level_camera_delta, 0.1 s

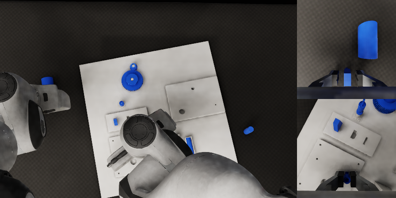R -18 1091 113, 0 100 1, 79 -1 61, 11. L -309 1100 204, 1 100 0, 98 -1 18, 33. Camera 1121, 0 98 21, 100 0 0

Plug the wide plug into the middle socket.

R502503497499500500516 L500500500500500500482
